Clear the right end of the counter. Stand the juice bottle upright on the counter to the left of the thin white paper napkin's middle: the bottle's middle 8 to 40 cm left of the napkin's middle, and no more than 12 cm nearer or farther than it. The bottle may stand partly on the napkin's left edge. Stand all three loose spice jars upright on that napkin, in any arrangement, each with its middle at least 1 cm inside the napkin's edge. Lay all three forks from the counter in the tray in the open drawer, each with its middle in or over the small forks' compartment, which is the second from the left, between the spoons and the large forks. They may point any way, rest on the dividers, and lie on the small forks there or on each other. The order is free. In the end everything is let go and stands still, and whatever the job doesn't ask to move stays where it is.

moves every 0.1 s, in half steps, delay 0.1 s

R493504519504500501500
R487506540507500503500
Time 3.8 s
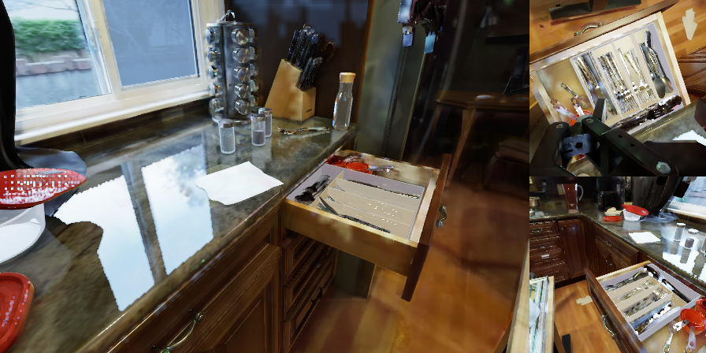C528 R588511426497596472417482448088e639444337

R474514582518502504500
R464518615525502507500
R455522650535502509500
R449526671543502512500
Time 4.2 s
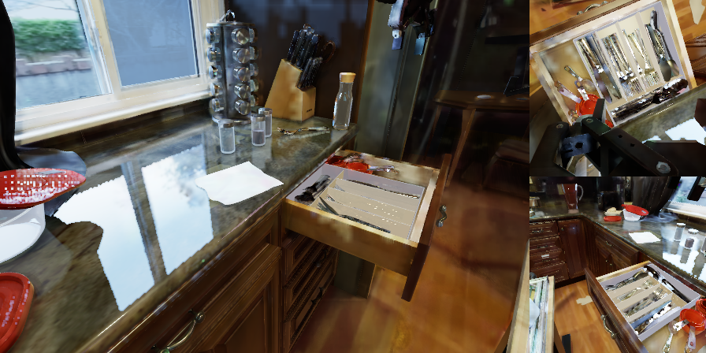C528 R584514436494598481416485447088e637445340

R447526683547502511500
R445526687551502513500
R445524687551500513500
R445522687551500513500
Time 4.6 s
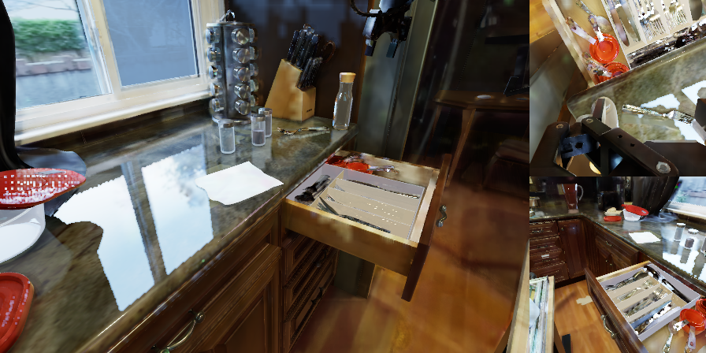C528 R576518461487599506416492447088e632447346

R449520675543500510500
R453520666537500510500
R461514639525500507500
R467510616515498506500
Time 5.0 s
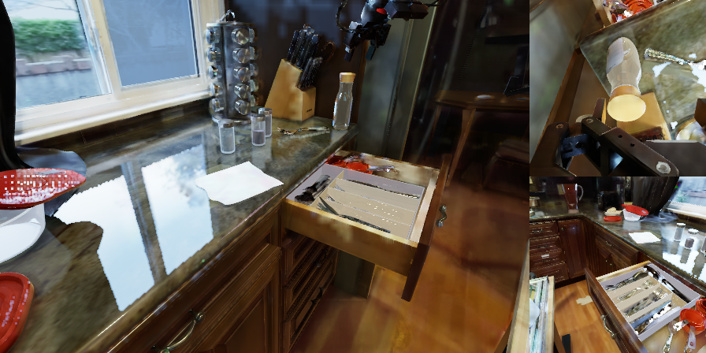C528 R569523484483595527415500447088e625451354

R476502581507498503500
R484494554505496504500
R489490534
R492488521
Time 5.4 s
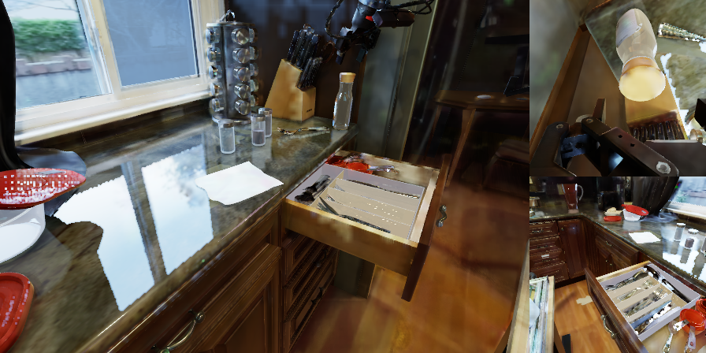C528 R566525494483593531415502448088e621455361

R494488515
R495492513
R496496511
R497500507
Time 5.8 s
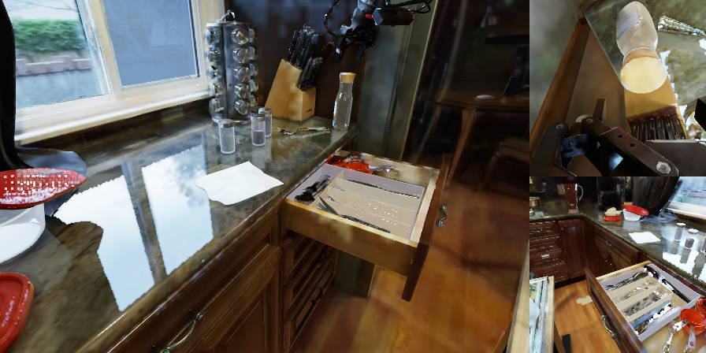C528 R566523495481593532415501447088e620455362

R499502504
hold
hold
R500498496
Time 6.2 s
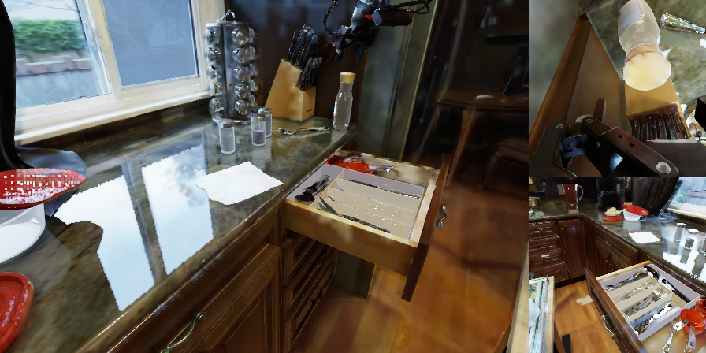C528 R566524497481593532416501446088e620456363

R500498496
R500498496
R501500496
R501500496
R501500496
R501500496
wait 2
R502516494496502499500
R505534493495502496500
R505558493491502495500
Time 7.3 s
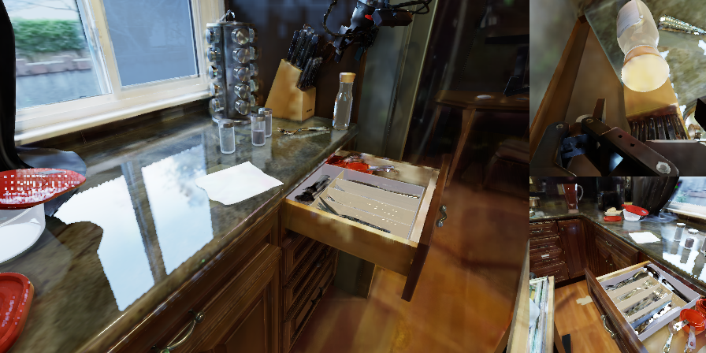C528 R565524496481593531416501446088e620456363

R507580494489502494500
R508584495489502494500
R508580495491502496500
R506554496
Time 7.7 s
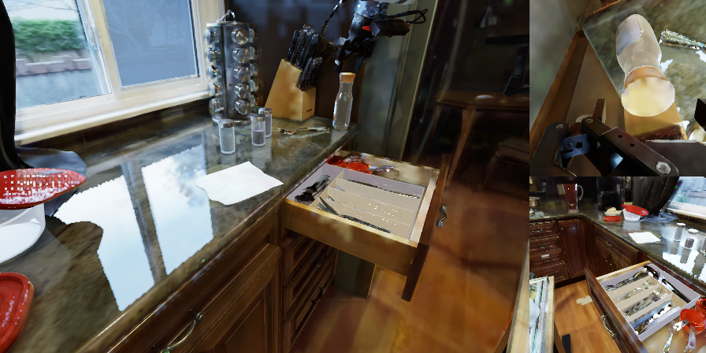C528 R566532495483595527416500446088e618458365

R503530497
R501512498500500500460
R501506498502500501460
R501504498502500501460
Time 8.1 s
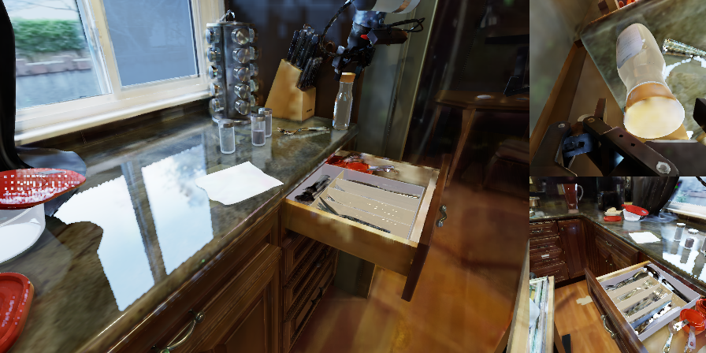C528 R567538495485596524415500447081e617459367

R501504498502500501460
R500476500506500502460
R499448502509498504460
R500424500511498504460
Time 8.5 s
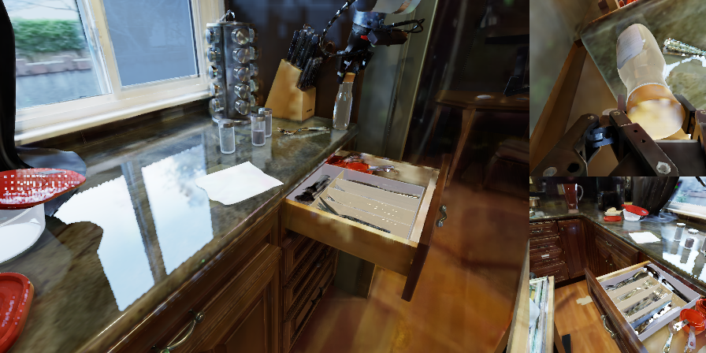C528 R567538495485596524415500447051e617459367

R500410496513498505460
R502428494509500504460
R502456494506500500490
R502482494
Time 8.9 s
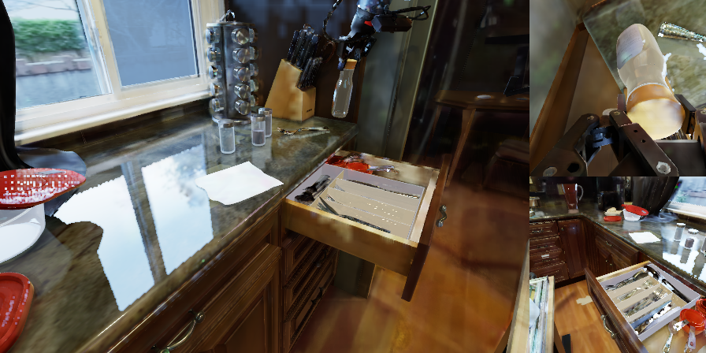C528 R566527496481594530415500447051e620457364

R503498493
R503502493
R502500494
R503498497
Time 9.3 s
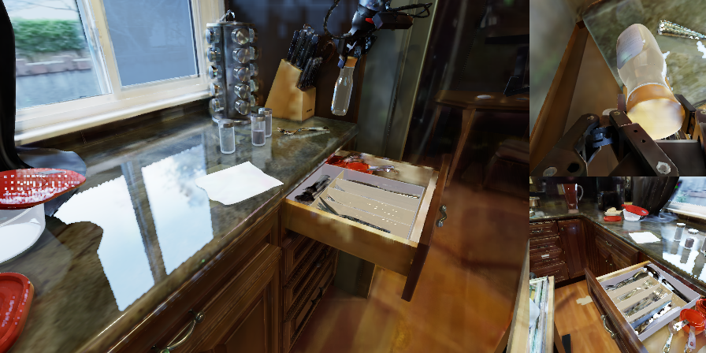C528 R566526496480593530415499447051e620456363

R505496498
R507496498
R507496498
R504498500
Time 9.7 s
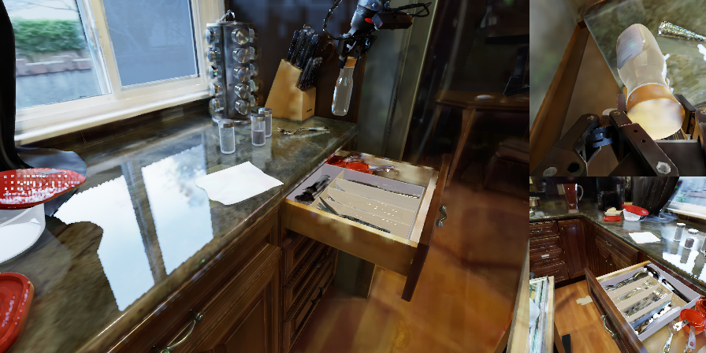C528 R566526495482594530416501446051e620456363

hold
hold
hold
hold
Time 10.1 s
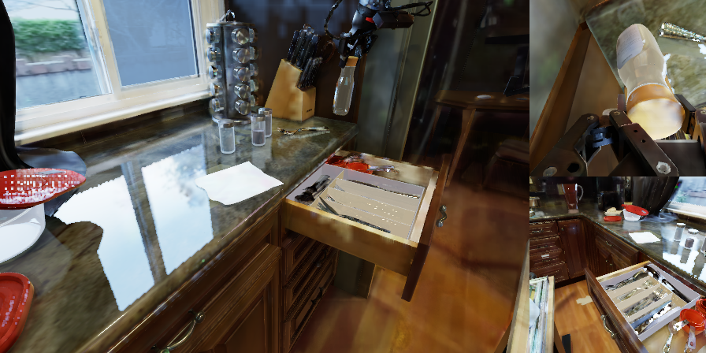C528 R567526495482594530416501446051e620456363

hold
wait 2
R488500487
R474500471
R451498443499498502490
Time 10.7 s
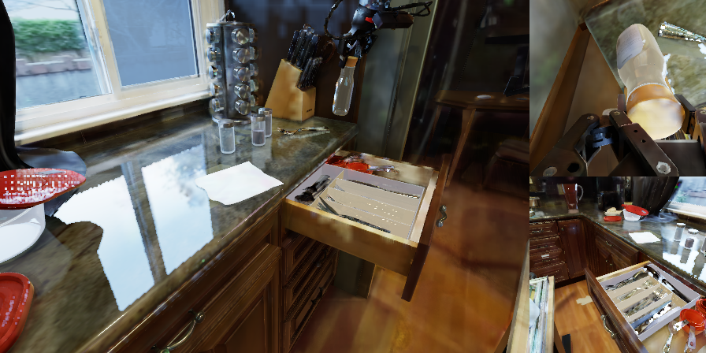C528 R566526494482594530415501447051e620455362

R432498419499496502490
R413496391499492502490
R401496371501490503490
R394496360500488504490
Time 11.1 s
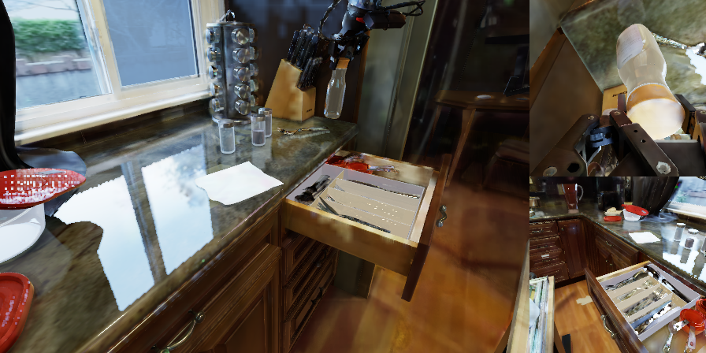C528 R557526486482594530416501446051e620454358

R394496356500488504490
R398498355499488504490
R401498358499488502490
R402498363499486502490
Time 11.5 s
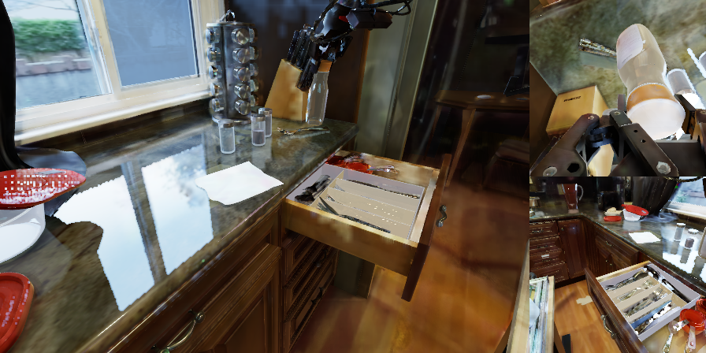C528 R537526463479594528420500440051e622449349

R400498367501486503490
R398498368501486503490
R397498370501486503490
R397496370499486502490
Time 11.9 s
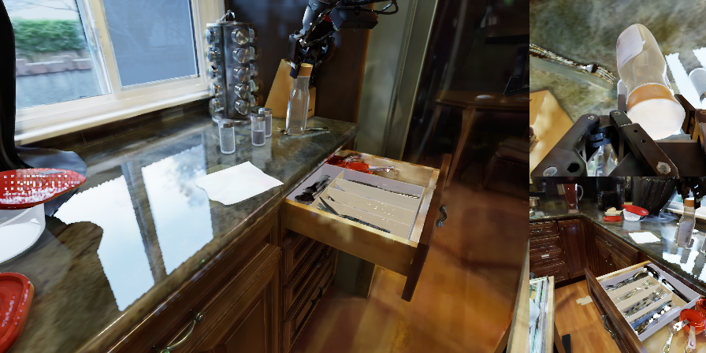C528 R520526441476593526425500434051e622448343

R396496372499486502490
R395496375499486502490
R395498375500486500490
R392498378500486500490
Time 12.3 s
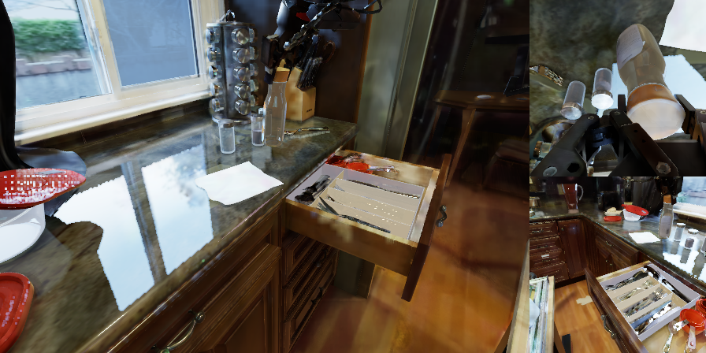C528 R504526420473593524431499428051e621447339

R388498381498488499490
R383498384498488499490
R376498387498490499490
R373502388497492497490
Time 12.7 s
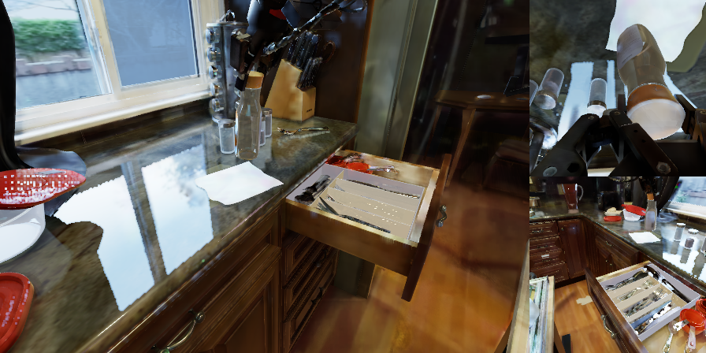C528 R489525398470593522437498422051e617448337

R371502388498492495490
R369504387496494494490
R367504388496498494490
R374512397496500494490
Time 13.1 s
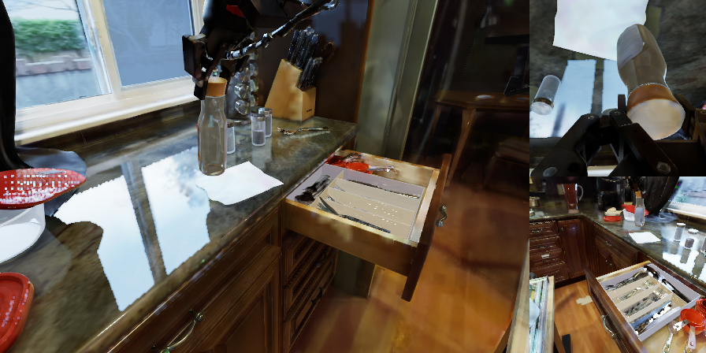C528 R473525378469593520441498419051e609451336

R379520406496502494490
R403540434495504490490
R424558459496504488490
R449564487496504488490
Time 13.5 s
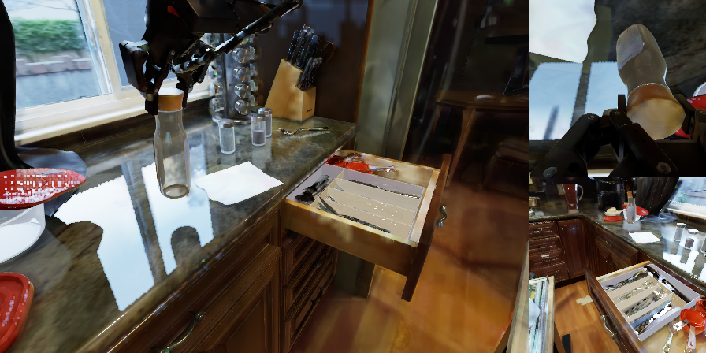C528 R459527361470594519442498419051e598457335

R466564504496502488490
R479548511497502490490
R485534511497502490490
R489518513498502493490
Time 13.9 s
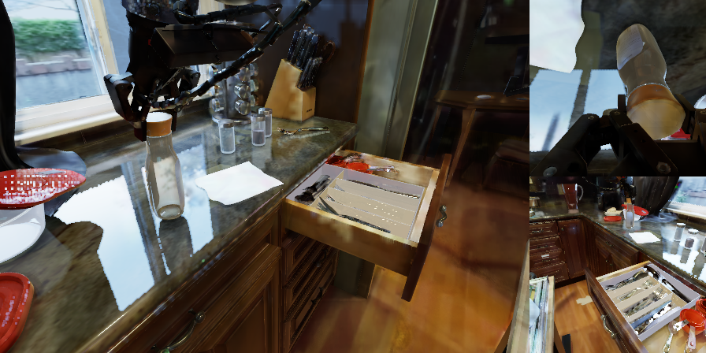C528 R455536359474595518442499419051e592462335

R489508511498502495490
R489504511
R490504509
R492506510498502495490
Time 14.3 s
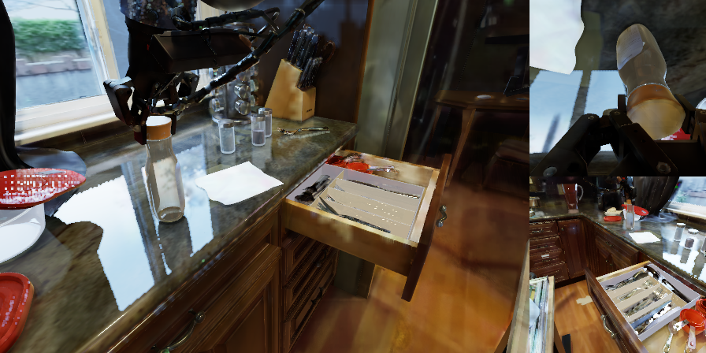C528 R455537360474595518442500419051e591463335

R492506510498502495490
R490504509
R489502507
R490498503
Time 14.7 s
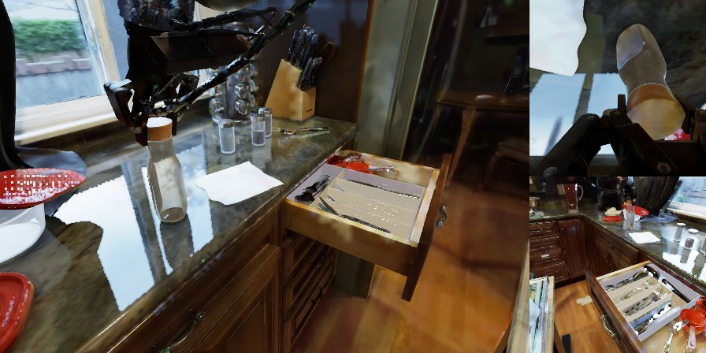C528 R455538361477595518441501419051e589464336

R496498500
R499498497
R501498496
R504498495
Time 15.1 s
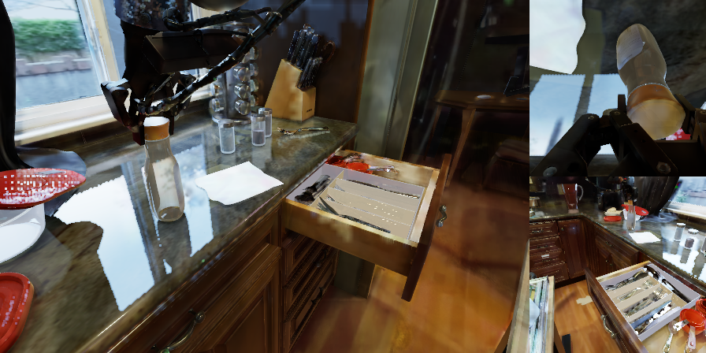C528 R454538361477596518440500420051e588465336

R503498497
R503498497
R504498500
R504498500
R504498500
R504498500
R504502500
R505504498
R505504498500500500528
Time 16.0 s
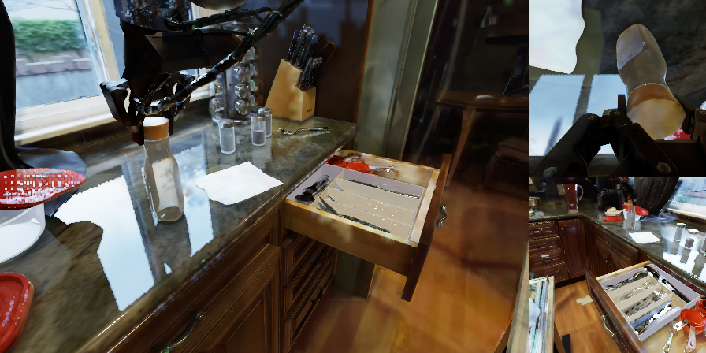C528 R453538361477596518441500420051e588465336

R505504498500500500528
R506484496500500500528
R508464496500500500521
R510436497500500500513
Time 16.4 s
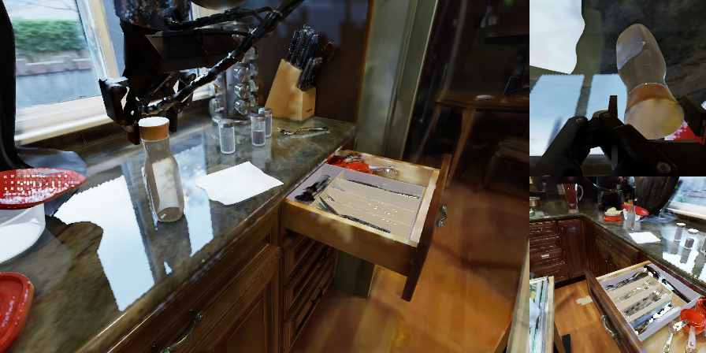C528 R454538361477596518441500420070e588465336

R511414498
R516418521
R518434543
R519464565
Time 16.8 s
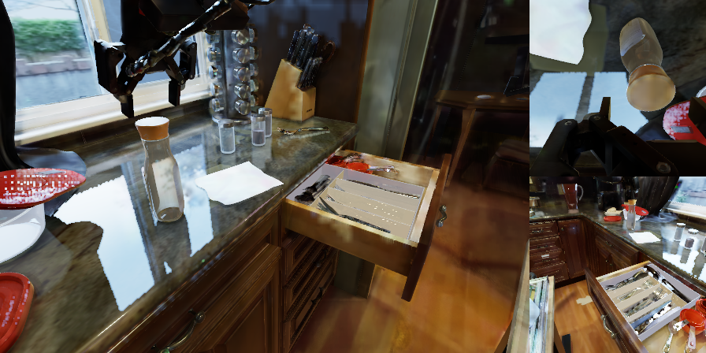C528 R455526362476595518441501420078e590463336

R518490577
R517508585
R516518589
R519530610501500503489
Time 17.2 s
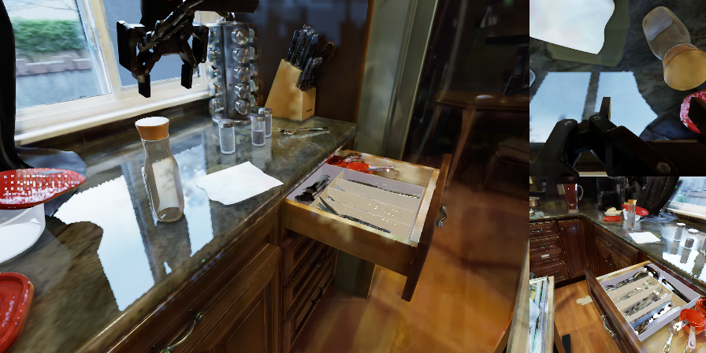C528 R458523374477596518441501420078e592462339

R519542627500500504489
R521556644502500507491
R522566653502498507500
R521574655503498510500
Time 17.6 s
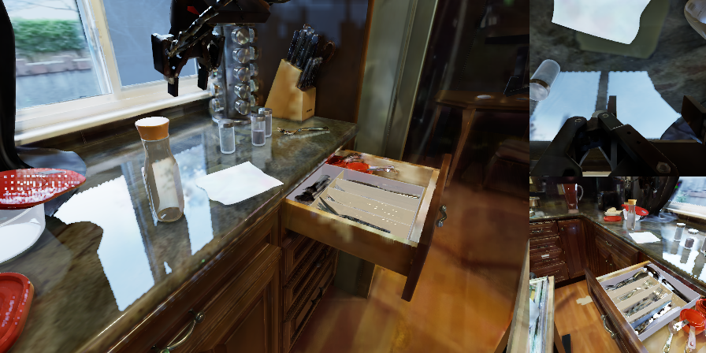C528 R463527394477595519440501420067e593463344

R519576654503498510500
R518576652503500510500
R518574652504500508500
R515568642504500508500
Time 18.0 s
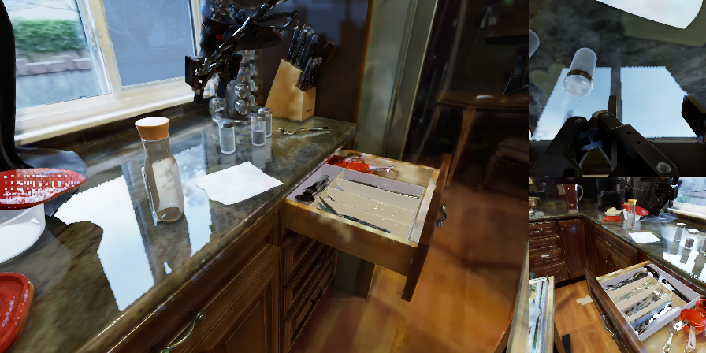C528 R468537418475595519440500420067e593466352

R508562633504498508500
R498548608504498508500
R490538588504498508500
R482522553502498505500
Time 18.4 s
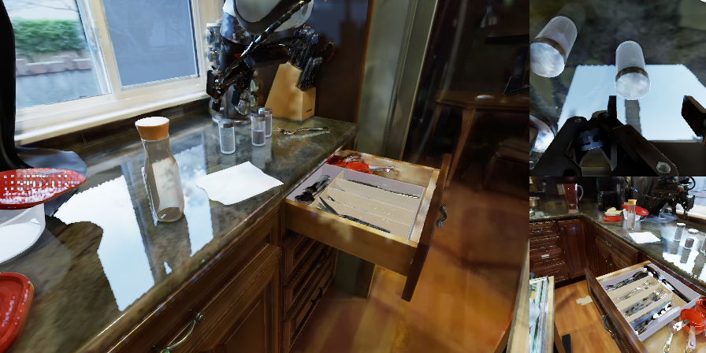C528 R473546437474594520440500420067e592471359

R477512528502498505500
R476504512
R478502507
R482504504
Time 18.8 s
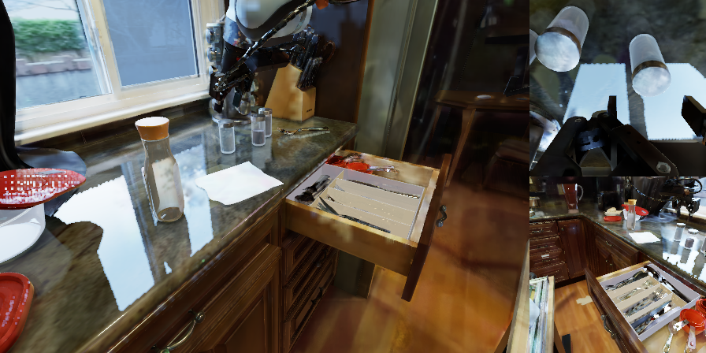C528 R473548441473594520441500420067e591474362

R482506504
R484508503
R488506504
R492504504
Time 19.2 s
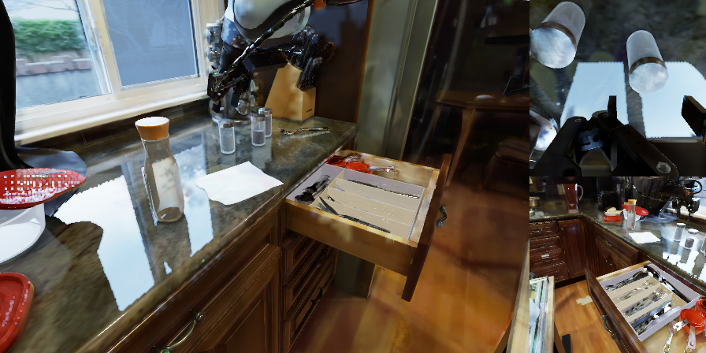C528 R472548441472594520441499419067e590475362

R498500506
R500498504
R503496503
R502496501
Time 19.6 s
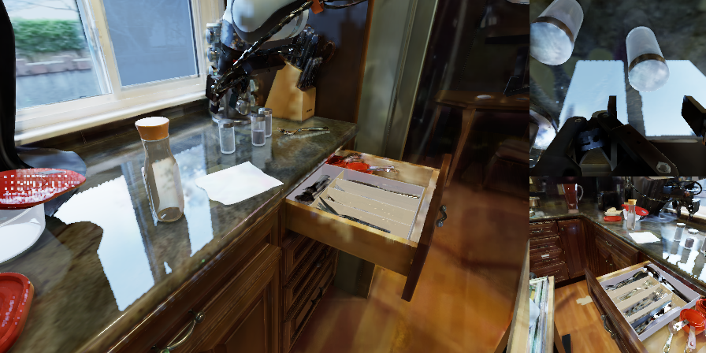C528 R471548442471594520441499419067e589476363

R503498499
hold
R503500497
R503500497
R503500497
R503500497
R504516495
R505532493497502497500
R505556491496502494500
R504576489495502492500
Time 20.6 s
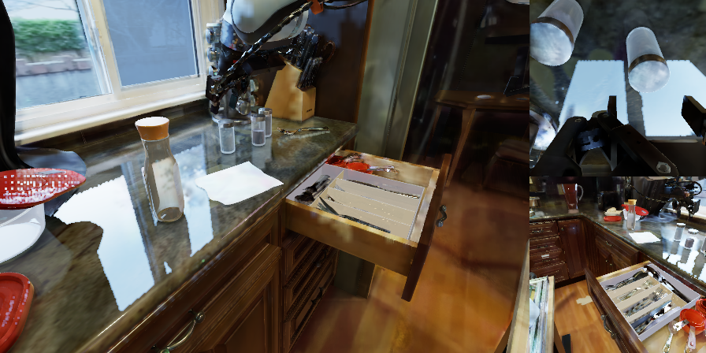C528 R471550442472594520441500419067e589476363

R504576489495502492500
R504568491495502492500
R502544494498502495500
R500522500
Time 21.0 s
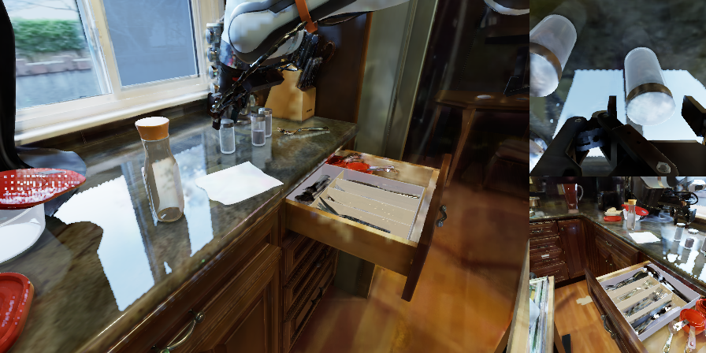C528 R471560440476595517442500419067e587479363

R499506502500502500460
R499500504500502500460
R497498503500502500460
R497498503500502500460
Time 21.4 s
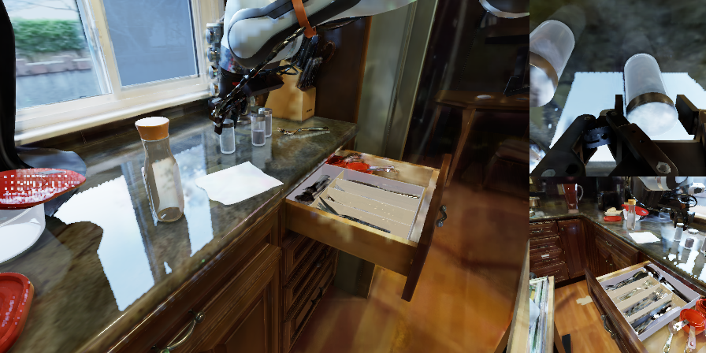C528 R472562440476596517442500419055e586480364

R496478505501502503460
R493458506502502505460
R491438507504502508460
R492424505505502508460
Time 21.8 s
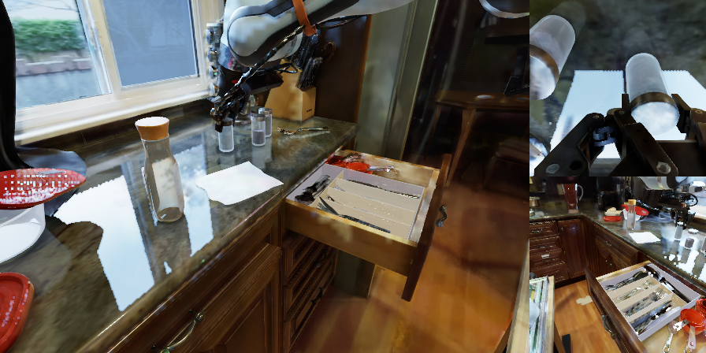C528 R471560440475595518442500419044e586480364

R497438501504502506490
R503458497
R508478495
R508490495
